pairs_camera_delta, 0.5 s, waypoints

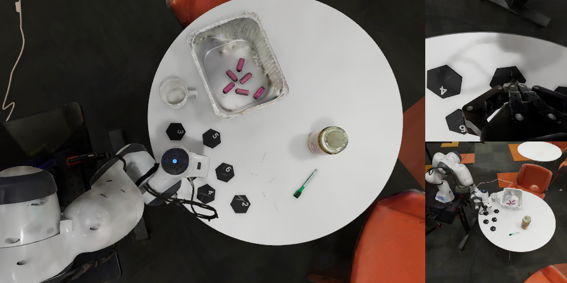R -102 83 1187, -3 10 99, -60 -80 6, 1. Camera 1207, 0 -9 -100

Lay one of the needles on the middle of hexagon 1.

position x=+9 y=-2 z=-4 rotation rx=+0.2 ry=+1.5 rz=+0.6 grip=-1
